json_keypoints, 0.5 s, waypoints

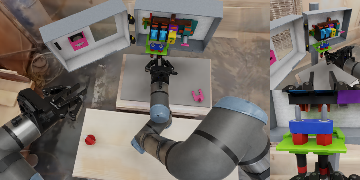R 718 14 972, 98 -1 -20, -1 -100 0, 16. L 448 282 1214, 75 -52 -42, -57 -82 0, 29. Camera 247 80 1769, 35 5 -94, 5 -100 -3
{"right": {"points": [600.2, 14.9, 996.6, 717.8, 31.7, 972.1, 717.4, -4.2, 972.0]}, "left": {"points": [358.3, 344.3, 1264.0, 433.6, 261.5, 1214.2, 461.9, 302.0, 1214.1]}}

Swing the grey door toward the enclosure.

{"right": {"points": [611.6, 13.8, 995.9, 729.1, 22.7, 971.1, 728.9, 2.7, 971.1]}, "left": {"points": [358.3, 344.2, 1263.9, 433.5, 261.3, 1214.2, 461.9, 302.0, 1214.1]}}
